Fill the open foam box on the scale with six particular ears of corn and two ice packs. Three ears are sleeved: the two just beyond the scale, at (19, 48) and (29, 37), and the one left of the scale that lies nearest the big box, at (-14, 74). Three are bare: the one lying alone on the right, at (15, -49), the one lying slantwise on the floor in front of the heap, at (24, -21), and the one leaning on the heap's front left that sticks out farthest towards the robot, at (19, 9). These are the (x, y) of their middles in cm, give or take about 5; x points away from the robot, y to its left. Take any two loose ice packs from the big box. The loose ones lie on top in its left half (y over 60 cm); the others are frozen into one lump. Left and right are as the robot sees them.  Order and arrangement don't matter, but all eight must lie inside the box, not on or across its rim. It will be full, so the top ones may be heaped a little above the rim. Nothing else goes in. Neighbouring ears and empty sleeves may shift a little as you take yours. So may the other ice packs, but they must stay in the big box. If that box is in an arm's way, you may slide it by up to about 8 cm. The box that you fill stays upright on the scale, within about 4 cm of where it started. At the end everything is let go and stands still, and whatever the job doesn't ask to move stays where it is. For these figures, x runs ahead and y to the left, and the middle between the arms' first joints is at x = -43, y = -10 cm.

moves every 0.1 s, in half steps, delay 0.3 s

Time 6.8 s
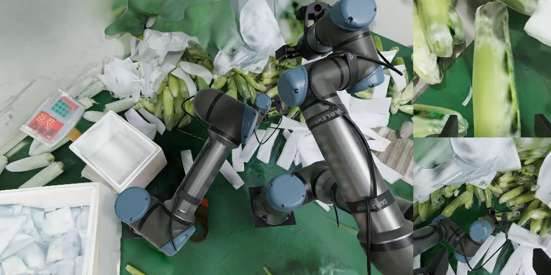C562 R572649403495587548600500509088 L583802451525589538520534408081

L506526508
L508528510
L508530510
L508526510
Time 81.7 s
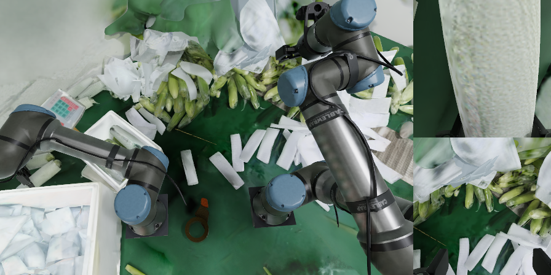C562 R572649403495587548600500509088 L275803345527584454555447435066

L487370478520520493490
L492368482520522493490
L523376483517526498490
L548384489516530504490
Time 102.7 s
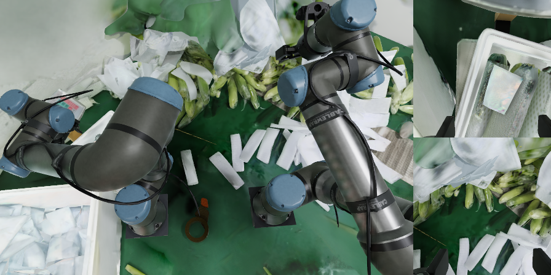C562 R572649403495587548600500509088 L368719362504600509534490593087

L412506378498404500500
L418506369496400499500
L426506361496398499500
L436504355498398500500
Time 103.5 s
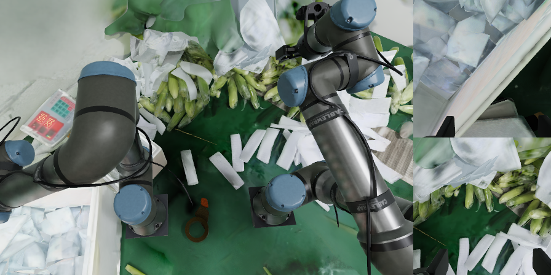C562 R572649403495587548600500509088 L337721317496600504422495562087

L488506372500422500500
L493504385500430500500
L499504401500440500500
L503502418500452500500
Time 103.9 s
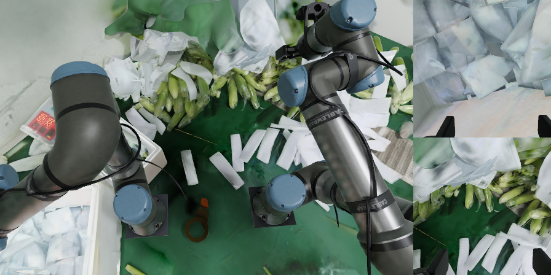C562 R572649403495587548600500509088 L332723292495600501401495509087

L504502439498464500500
L503500464498478501500
L500500484500490502500
L499500496
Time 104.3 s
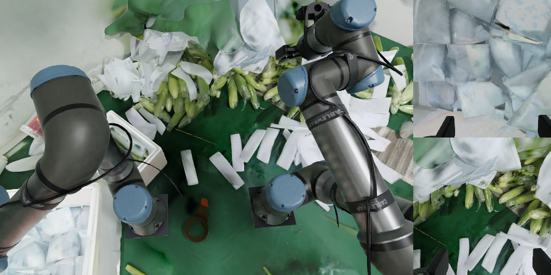C562 R572649403495587548600500509088 L332723276495600500403495476087

hold
hold
hold
L493516494
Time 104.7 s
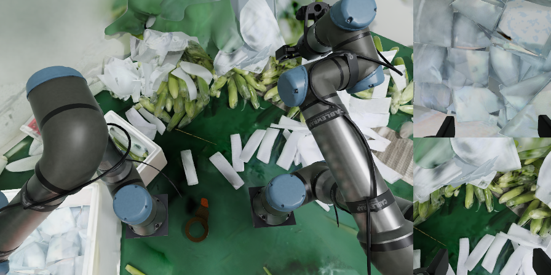C562 R572649403495587548600500509088 L332723271495600499406495467087

L477558478502502500500
L458612461506506501500
L452656451508508500500
L459670455510508502500
L473656465508506502500
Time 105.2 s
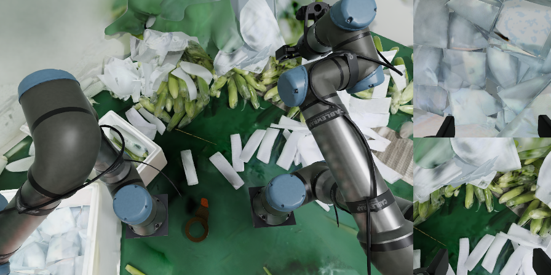C562 R572649403495587548600500509088 L329729269494600499406494468087

L487608478506504501500
L496552491
L500514498
hold
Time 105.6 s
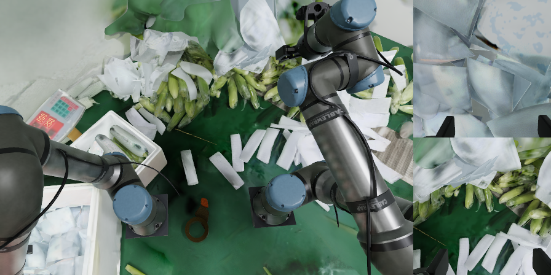C562 R572649403495587548600500509088 L322757261493600505404495472087

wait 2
L498512500
L498524501
L498534501
L499534504
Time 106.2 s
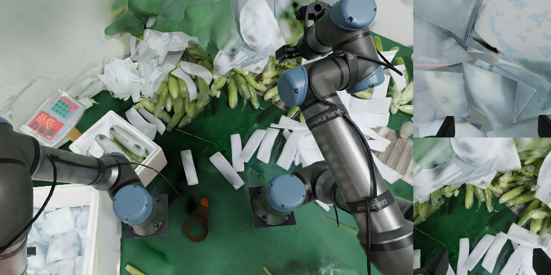C562 R572649403495587548600500509088 L322761260493600505404495472087

L499534504
L499528504
L499528504
L499530504
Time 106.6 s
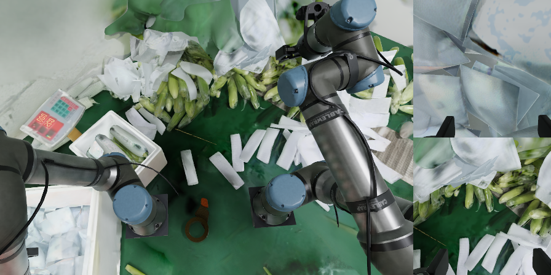C562 R572649403495587548600500509088 L322767260493600505404495472087

L499534506
L499524504
L499522504
L499522504
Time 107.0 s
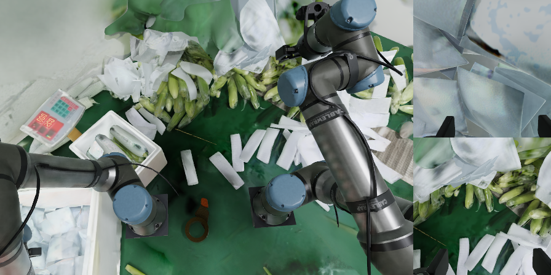C562 R572649403495587548600500509088 L321772261493600505404495472087

L499528504
L499526504
L500518502
L500508502
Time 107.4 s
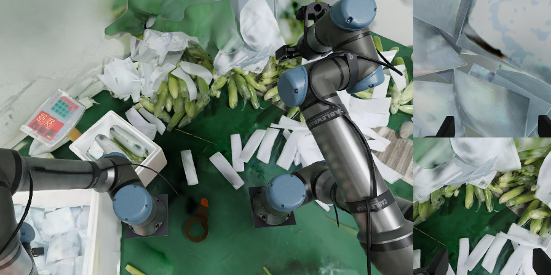C562 R572649403495587548600500509088 L321775261493600505404495472087

hold
L500498502500500500460
L500496502500500500460
L501492502500500500460
